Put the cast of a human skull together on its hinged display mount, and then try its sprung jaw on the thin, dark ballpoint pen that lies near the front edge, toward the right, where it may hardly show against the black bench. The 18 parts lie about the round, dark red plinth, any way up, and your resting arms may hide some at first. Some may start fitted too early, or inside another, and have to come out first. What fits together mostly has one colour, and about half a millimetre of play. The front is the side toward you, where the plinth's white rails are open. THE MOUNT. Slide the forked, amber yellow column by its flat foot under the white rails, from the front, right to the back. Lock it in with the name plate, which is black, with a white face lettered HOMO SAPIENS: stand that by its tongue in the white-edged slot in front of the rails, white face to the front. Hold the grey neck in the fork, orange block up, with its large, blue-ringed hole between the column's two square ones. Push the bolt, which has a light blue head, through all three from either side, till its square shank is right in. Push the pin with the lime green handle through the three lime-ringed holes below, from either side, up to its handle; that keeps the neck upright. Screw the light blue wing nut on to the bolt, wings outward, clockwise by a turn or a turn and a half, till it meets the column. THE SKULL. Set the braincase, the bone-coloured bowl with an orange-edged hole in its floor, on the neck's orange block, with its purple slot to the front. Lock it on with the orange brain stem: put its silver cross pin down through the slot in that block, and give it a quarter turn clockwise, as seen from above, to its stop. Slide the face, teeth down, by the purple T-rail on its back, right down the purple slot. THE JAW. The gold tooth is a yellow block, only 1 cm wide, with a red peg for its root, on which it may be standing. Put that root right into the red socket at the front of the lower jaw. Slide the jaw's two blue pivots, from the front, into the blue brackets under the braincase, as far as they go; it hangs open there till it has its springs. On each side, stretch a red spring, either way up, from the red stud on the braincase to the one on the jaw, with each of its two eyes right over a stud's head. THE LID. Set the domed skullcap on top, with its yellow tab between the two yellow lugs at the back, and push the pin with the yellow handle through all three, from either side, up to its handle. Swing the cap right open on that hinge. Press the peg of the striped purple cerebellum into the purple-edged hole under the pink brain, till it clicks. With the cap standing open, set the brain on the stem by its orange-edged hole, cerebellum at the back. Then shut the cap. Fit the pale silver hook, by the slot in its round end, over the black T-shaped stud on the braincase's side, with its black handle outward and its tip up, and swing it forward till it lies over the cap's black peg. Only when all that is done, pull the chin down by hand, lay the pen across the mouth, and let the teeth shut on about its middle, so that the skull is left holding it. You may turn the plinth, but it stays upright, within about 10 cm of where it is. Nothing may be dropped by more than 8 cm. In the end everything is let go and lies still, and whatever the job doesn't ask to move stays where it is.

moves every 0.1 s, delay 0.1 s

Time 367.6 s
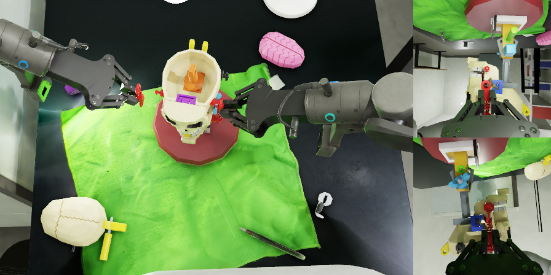C572 R507677316414549514481495402008e622606266 L475680320584551480521505598008e397610265

R497500500500499495493
R496499500499499495493
R497499501499500497493
R497498501
hold
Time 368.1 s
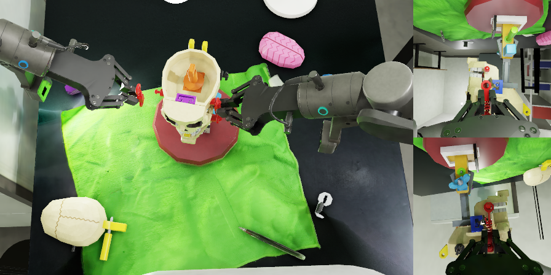C572 R506677316418556512482494402008e621603269 L475680320584551480521505598008e397610265

hold
R499500500
R499500500
R500501500
R500502501
R500502501500500500514
R501501500500500500510
R501501500500500500508
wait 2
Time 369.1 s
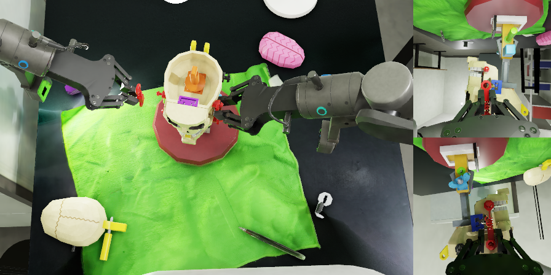C572 R505677316418556512482494402017e621604269 L475680320584551480521505598008e397610265

hold
R504499500 L502500500
R507496500 L504500500
R507495499 L506501499e503494505
R506495499 L506501499e503494505
R506496499 L504501498
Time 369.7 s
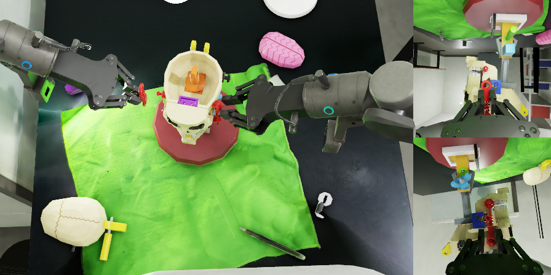C572 R508676316418556512481494402017e622603267 L476680320584550480520504598008e397610265

R505496499 L504501499
R504497499 L504501499
R504497499 L504501499
R504498499 L503502499
R504498499 L503502499
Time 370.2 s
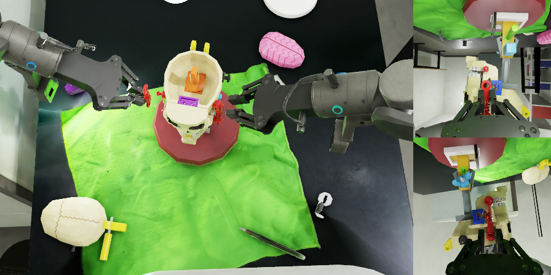C572 R510674315418556512481494402017e624602265 L478680319584550480520504598008e398609266

R503497499 L502502498e503495504
R503497499 L502502498e503494504
R503497499 L502501499
R503498499 L503500499
R503498500 L504500499
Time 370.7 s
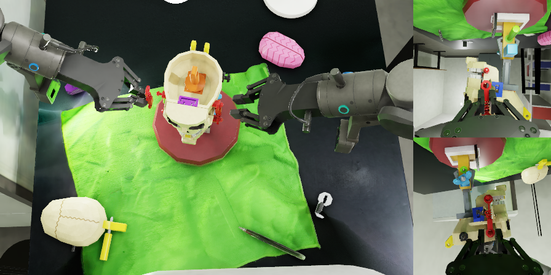C572 R512673315418556512481494402017e625602263 L479680319584551480520504598008e398607267

R503498499 L503500499
R503497499 L503501499
R503497499 L503501500
R503498500 L503501499
R502499500
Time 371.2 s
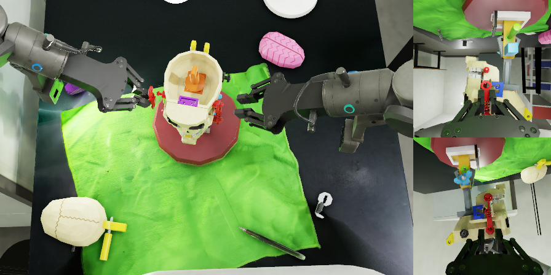C572 R513672315418556512482494402017e626601262 L480680319584550480521504598008e398607267

hold
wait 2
L501502500500500499494
L502504500
L502504501501499499494
L502501501
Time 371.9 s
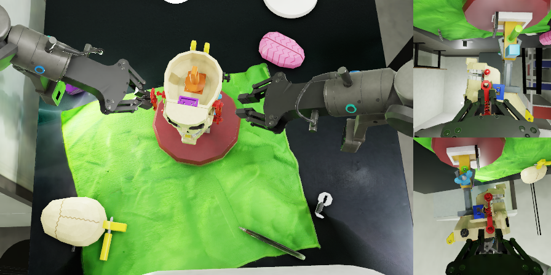C572 R514672315418556512482494402017e626601262 L481681319584550480520504598008e399608267

hold
L501500499
L502500500
L502500500
L503499499
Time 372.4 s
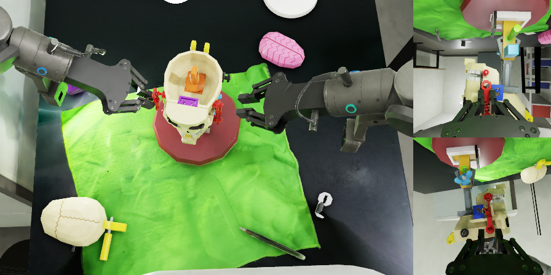C572 R514672315418556512482494402017e626601262 L481681319585550481520503598008e399608267

L503499499
L503500499e502495503
L502500500e503495504
L503500499
L503500499
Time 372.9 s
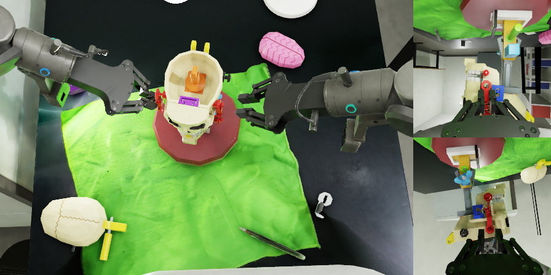C572 R514672315418556512482494402017e626601262 L482682318585550481520503598008e399607268

L504500499
L503500499
L503500499
L503500499
L502500499
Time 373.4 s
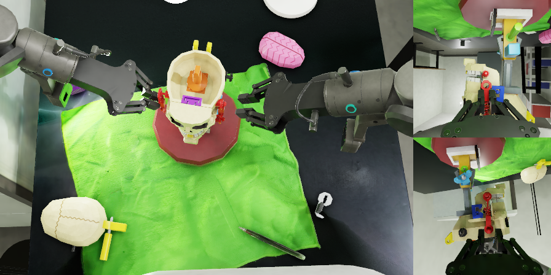C572 R514672315418556512482494402017e626601262 L483681318585550481520503598008e399607268

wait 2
L501499499
L500498499
L500498499
L499498499
hold
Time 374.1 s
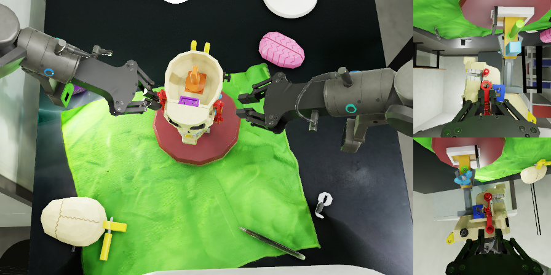C572 R514672315418556512482494402017e626601262 L484681318585550481520503598008e399606268

L500499500
hold
L501500500
hold
L501501501
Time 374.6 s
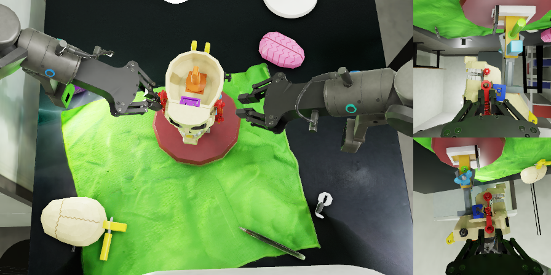C572 R514672315418556512482494402017e626601262 L485681318585550481520503598008e399606268

L501501501
L501500501
L501500500
L502500500
Le502496503
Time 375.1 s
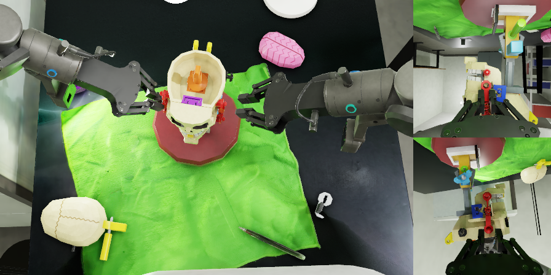C572 R514672315418556512482494402017e626601262 L485681318585550481520503598008e399606268

Le502496503
hold
hold
hold
L498500501501500506494
L495502502502499512494
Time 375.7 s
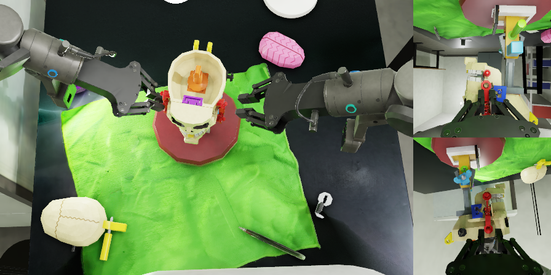C572 R514672315418556512482494402017e626601262 L485681318584551481520504598008e400605269

L495500502502499511494
L496500501501500509494
L495503500501500509494
L496503501501500508494
L498503500501500504494
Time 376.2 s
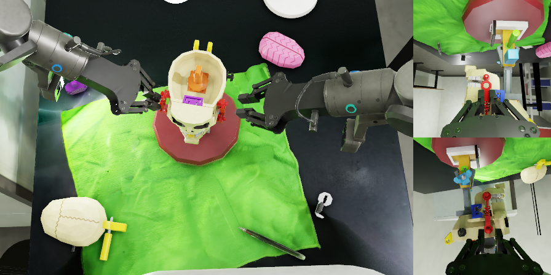C572 R514672315418556512482494402017e626601262 L483682318574566483518504598008e400599269

L500503500
L500504500500500499494
L500505500
L500505500
L500504500
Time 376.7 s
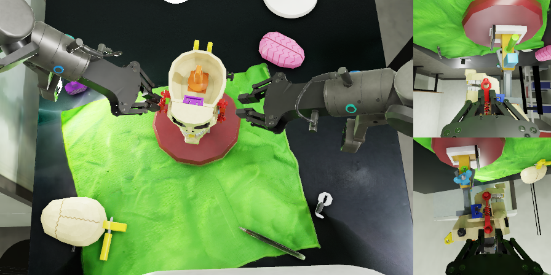C572 R514672315418556512482494402017e626601262 L483684318573567484519504598008e400599269

L500504500500500499493
L500505500
L500505500
L500504500499500499494
L500503500
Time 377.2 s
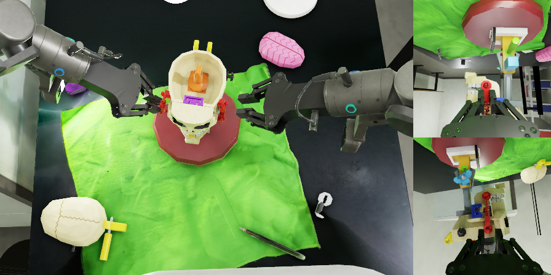C572 R514672315418556512482494402017e626601262 L483686318574566484519504598008e400600269

L499502500
hold
hold
L501500501500500499494
L502500500500500497494
L502500500499499496494
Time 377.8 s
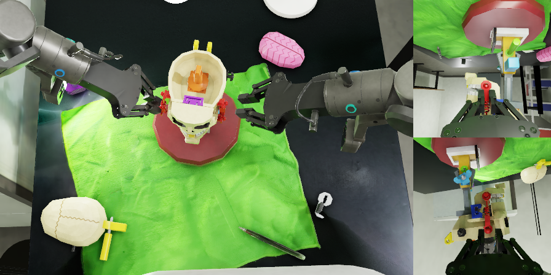C572 R514672315418556512482494402017e626601262 L483686318575564483519504598008e401601270

L502501499499499496494
L502501500499500497494
L502501500499500496494
L502501500500500496494
L502501500500500497494
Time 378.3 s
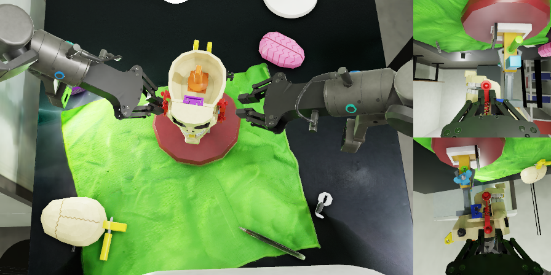C572 R514672315418556512482494402017e626601262 L484686318579559482519504598008e401603270

L502500500499500497494
L503500500499500496494
L502500500
hold
hold
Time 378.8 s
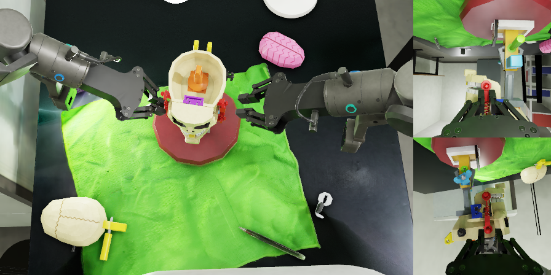C572 R514672315418556512482494402017e626601262 L485686318582555482519504598008e401605270

hold
R501498505497501505505 L500498500
R503496510495502509500 L499497500
R506497515494503510500 L499496500
R504498510496502507500 L499497500
R504498510496502507505 L499498500500500500514
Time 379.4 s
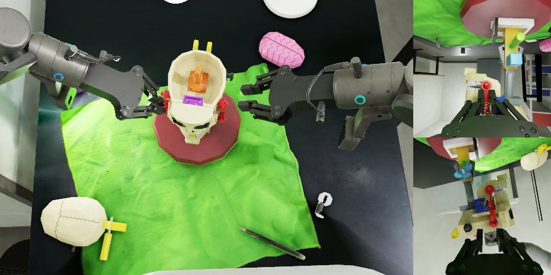C572 R515670318412547511481486403021e626603262 L485685318582555482519504598008e401605270

R503496511494502510505 L499499500500500500510
R505497515494502511500 L499499500500500500508
R503499510496501506500
R503499510496502506500
R502495512495502510500
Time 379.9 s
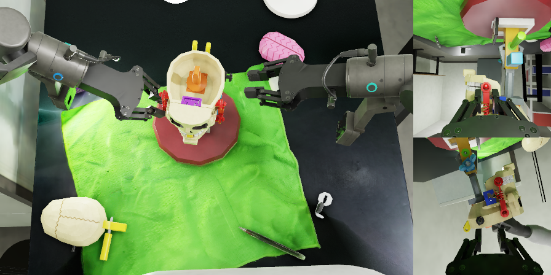C572 R517668323406534510481476405025e625606263 L485685318582555482519504598016e401605270

R504497514494502511500
R503499509496501506500
R503499510497502507500 L495497501
R503496512495502510500 L490494502
R504498514494502511500 L488493504
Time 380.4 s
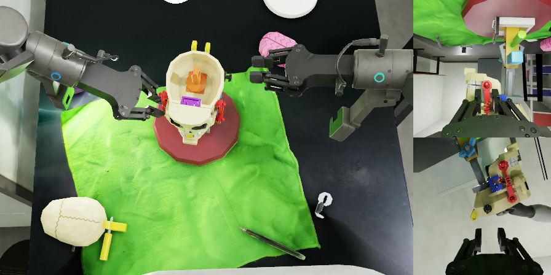C572 R519665328402518510484465408025e623610265 L484684317582554481520504598017e400605269

R502499510497502507500 L492495504
R502499509497502507500e496513501 L491496502500499501500
R503495511495502510500 L487496500500500502500
R504496514494502512500 L485496499500500503500
R503499510497501507500 L490499499
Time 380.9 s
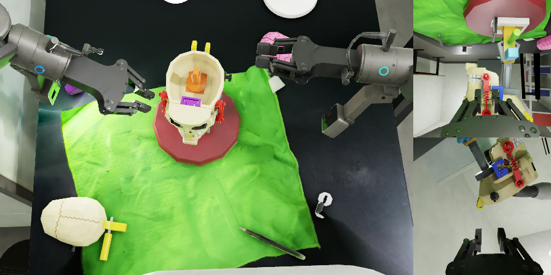C572 R521663333401502513488456411025e620616267 L479681318581556482519504598017e398603267

R501502504 L495504495500500504511
L496509489500500506511
L496509487500500507508
L496507490500500505500
L497506491501500505500
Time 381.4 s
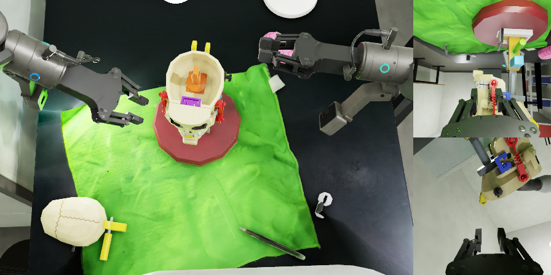C572 R521663335401499513489454412025e619618268 L476683315577562482519506598027e396601265

L496509489501499507500
L497509487500500507500
L498507490500500505500
L497507491500500505500
L496509489500500506500
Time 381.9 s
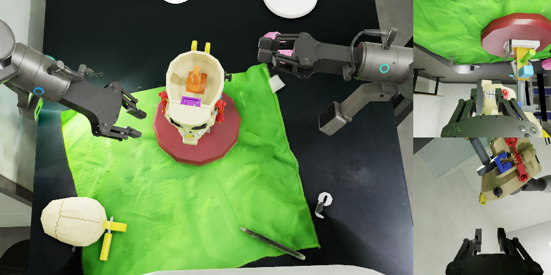C572 R521663335401498513489454412025e619618268 L475687310570570483518506598027e394598262

L497510488501500507500
L498508490501500505500
L497507490500500505500
L496509489500499507500
L496509488501500507500
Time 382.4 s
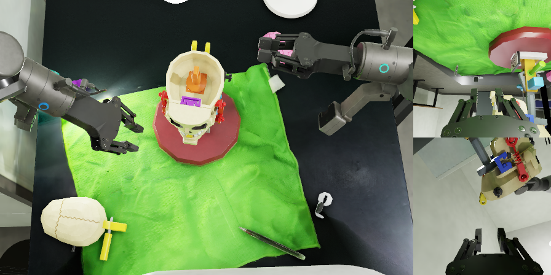C572 R521663335401498513489454412025e619618268 L473691305562577484517507598027e393596261

L497507490501500505500
L497507490501500505500
L496509489501500507500
L497509487500500507500
L498507490500500505500e497503496
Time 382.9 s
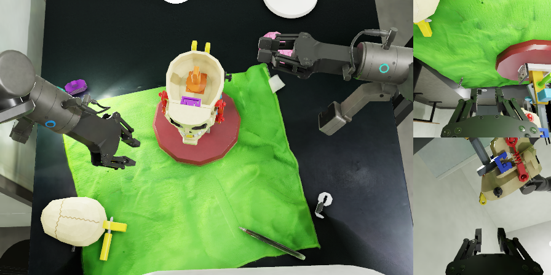C572 R521663335401498513489454412025e619618268 L472695300554583486516507599027e392595259

L497507490501500505500e497503496
L497508489501500506500
L497509487501500507500
L497507490501500505500
L498507490501500505500
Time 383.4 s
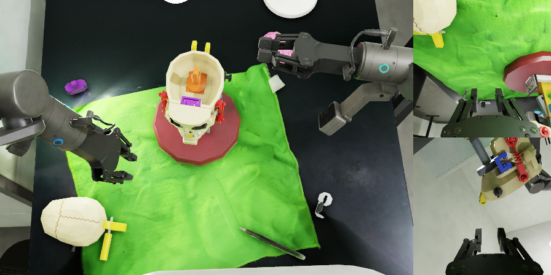C572 R521663335401498513489454412025e619618268 L470698295545588488514507599027e391595258

L496509490501500506500
L497509487501500506500
L497507490501500505500
L497507489501501505500
L496509489502501506500
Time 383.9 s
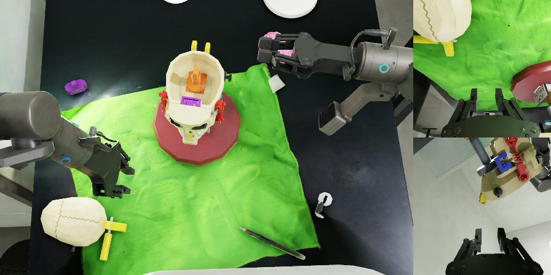C572 R521663335401498513489454412025e619618268 L468702290536593490513506599027e391594258

L497509487501500507500
L498507489501500505500
L499507488501501505500
L497509488501501506500
L497509487501501506500
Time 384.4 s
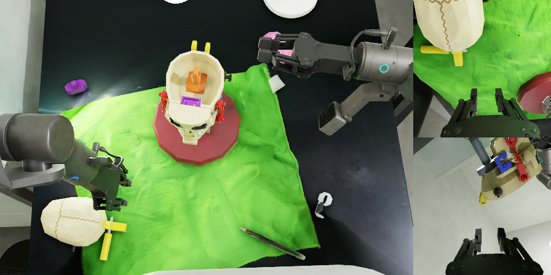C572 R521663335401498513489454412025e619618268 L467705285526596493513504599027e392595259

L497508489501500505500
L498507489501500504500
L498506490501501504500
L498506490500501504500
Re501504497 L498506492500501503500
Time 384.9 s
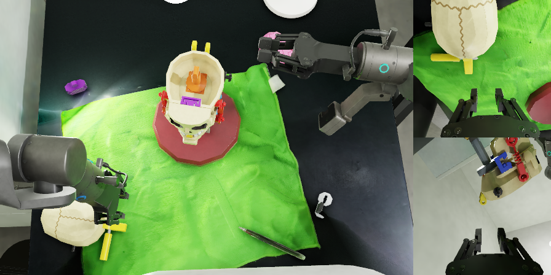C572 R521663335401498513489454412025e619618268 L466708281519598495513502599027e393596261

Re501504497 L498506493501500503500
L498505493e505498506
L499504493500501502500e505497506
L498503496
L499503497501501502500
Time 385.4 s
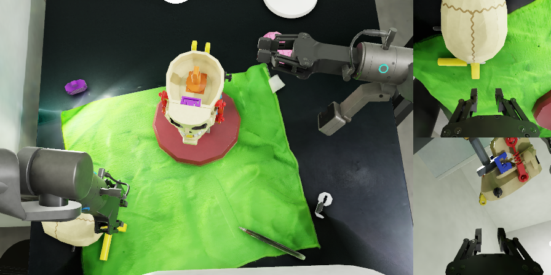C572 R521663335401498513489454412025e619619268 L465710278515599496513502599027e395596263

L499504496
L499503495500500502500
L498503496
L500503497
L500503497501501502500
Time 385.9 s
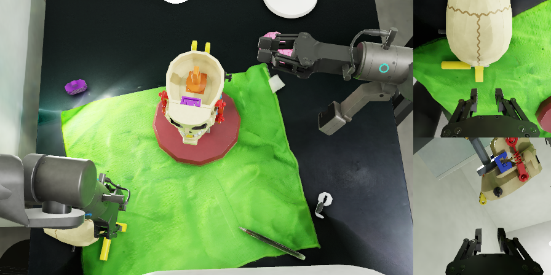C572 R521663335401498513489454412025e619619267 L464712276512599497513502599027e395597264

L499503496
L500503496
L499503497500500501500
L498503496500500502500e504499505
L499503496e505499506
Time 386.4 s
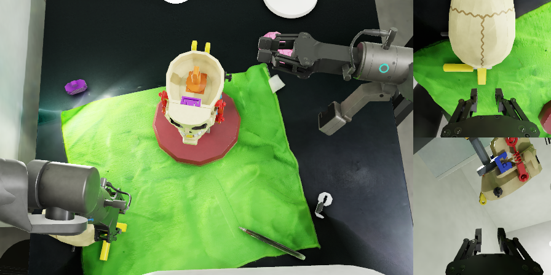C572 R521663335401498513489454412025e619619267 L464713275509600498513501599027e396597265

L499503497501501502500
L499502498
L500501497
hold
hold
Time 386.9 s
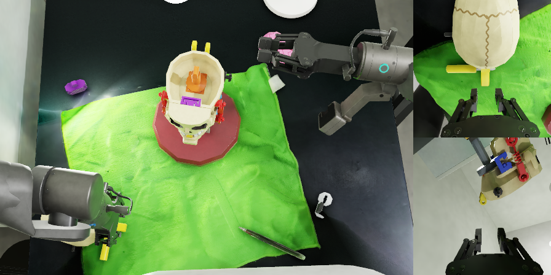C572 R521663335401498513489454412025e619619267 L463713273508600498514500599027e397597266

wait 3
L500504500499500500500
L500507500
L499508500498499500500
L500508500
L500507500
L501506500
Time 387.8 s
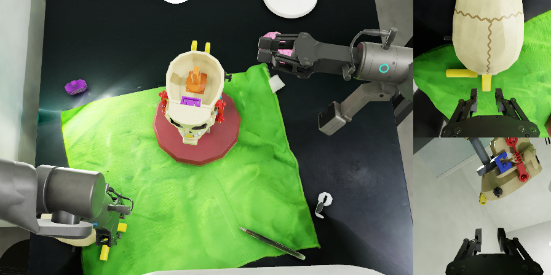C572 R521663335401498513489454412025e619619267 L463717273507600497513502599027e398599267

L501506501
L501504501
L501503501
L501503502
L501504502
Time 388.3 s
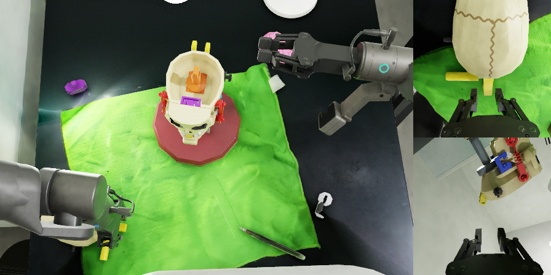C572 R521663335401498513489454412025e619619267 L463719273507600496513503599027e399601268

L501504502
L501504502
L501503502
L501503502
L501503502
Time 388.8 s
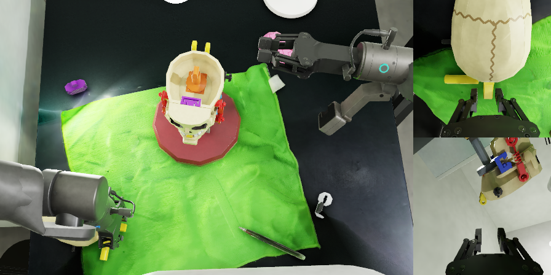C572 R521663335401498513489454412025e619619267 L463721273507600496513503599027e399602269

L501504502
L501504502
L501504502
L501503502
L501502502500500500473
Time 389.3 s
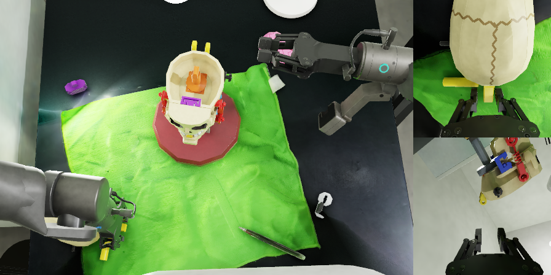C572 R521663335401498513489454412025e619619267 L463722273507600496513503599027e400603269

L501502502500500500473
L501501500500500500484
L501500500500500500487
L501500500500500500487
L501500500500500499487
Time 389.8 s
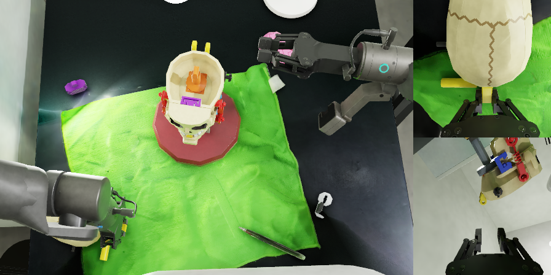C572 R521663335401498513489454412025e619619267 L463723273507600496513503599014e400603269

hold
hold
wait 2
L500495501
L500489501
L500484502
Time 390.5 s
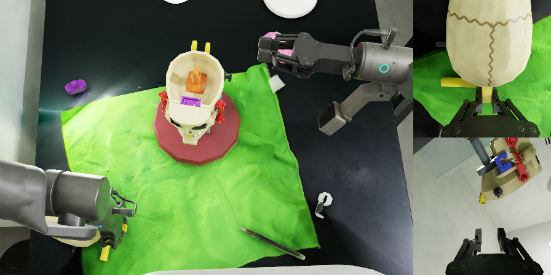C572 R521663335401498513489454412025e619619267 L464722273508600496514503599014e400603269

L500488501
L501489504500497500490
L502487506500494500490
L503485510501494500490
L503489508501496500490
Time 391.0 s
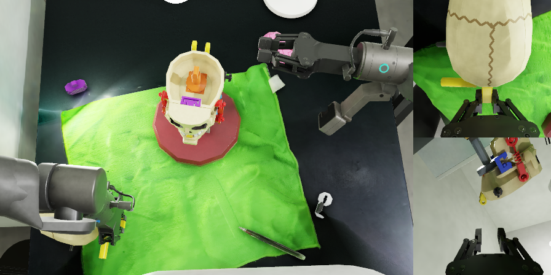C572 R521663335401498513489454412025e619619267 L464716274508600496509503600014e398600267

L503490509501495499490
L504489510501493499490
L504487512501493500490
L504490509501495500490
L503490509501495499490
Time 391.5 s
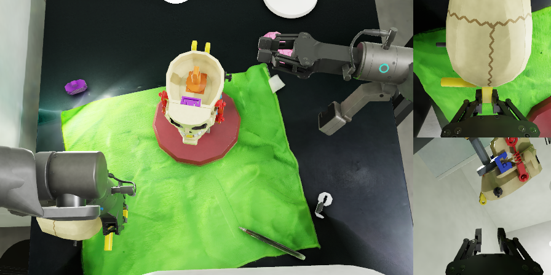C572 R521663335401498513489454412025e619619267 L466711278509600497499503600014e397599266

L503489509500493499490
L504487511501492500490
L503490510501494500490
L503491509501495499490
L502490509501493499490e502490502
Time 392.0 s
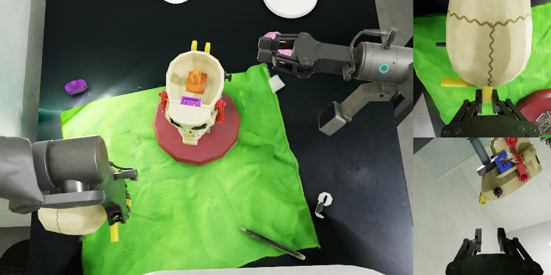C572 R521663335401498513489454412025e619619267 L468706281510599498488503599014e396599265

L503488511501492500490e503488503
L501490510501496501490
L502490510501496500490
L503488510501493499490
L503487512501492499490e503487502
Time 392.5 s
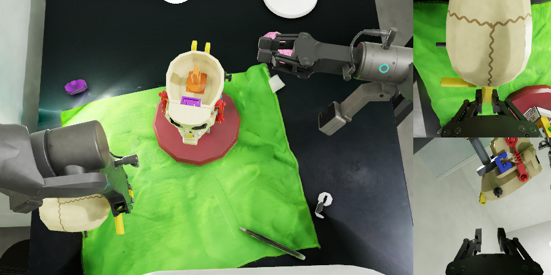C572 R521663335401498513489454412025e619619267 L469701285511599500477503597014e397596265

L502491509500495500490e506482505
L500490512501496501490
L501489511501494500490
L503487512501493499490
L502490509501495499490e505484502
